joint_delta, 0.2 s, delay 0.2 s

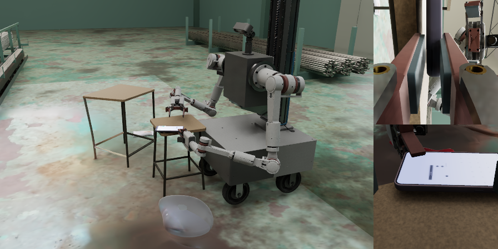R joints 101 -72 -86 -110 82 80 -52, 396 -134 500, 34 89 -30, 93 -36 0, 77. L joints -96 -76 124 -104 -97 54 -13, 413 -10 446, 1 -100 0, 1 0 100, 10. Camera 983 1679 1142, -32 -88 -34, -94 34 0

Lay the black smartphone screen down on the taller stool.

R513503506515526511489491 L487509506477504494452490
